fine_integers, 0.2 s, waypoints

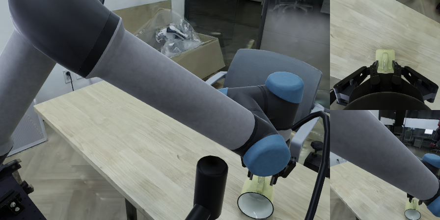R 620 -336 123, 7 2 -100, 35 -94 0, 45. Camera 37 -528 689, 61 58 -54, 69 -73 0
61979,-33632,12318,-30798,-5608,-1178,4493

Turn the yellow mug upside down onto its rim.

62224,-33502,12212,-31050,-5644,1827,4470
